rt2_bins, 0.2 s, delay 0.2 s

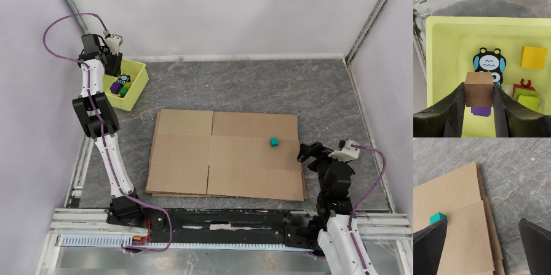R 275 -288 117, 97 -1 -24, -10 -92 -38, 85. L 579 519 93, 68 0 -74, -16 -98 -15, 29. Camera -166 -6 977, 46 10 -88, 13 -99 -4

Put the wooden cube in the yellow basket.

0 128 128 128 128 128 128 0 130 129 120 129 129 129 255
